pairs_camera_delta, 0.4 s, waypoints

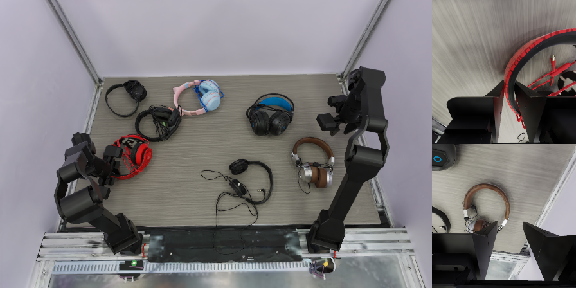R 438 -40 966, 2 60 80, 99 -14 8, 45. L -370 123 1017, 16 36 92, 19 -92 33, 13. Camera 960, -2 -51 -86

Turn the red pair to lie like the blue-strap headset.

R: position x=+0 y=+0 z=+0 grip=-1 | L: position x=+0 y=-8 z=-14 rotation rx=-0.1 ry=+0.0 rz=+0.0 grip=-13
